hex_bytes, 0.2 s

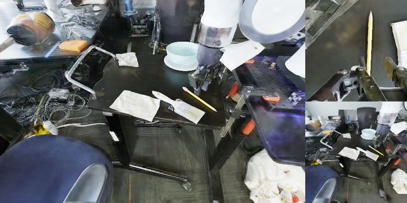R 167 333 398, 2 100 -1, -79 1 -61, 37. Camera 386, -1 70 71, 100 1 0

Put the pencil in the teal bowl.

7FB7FF7FB800800800958
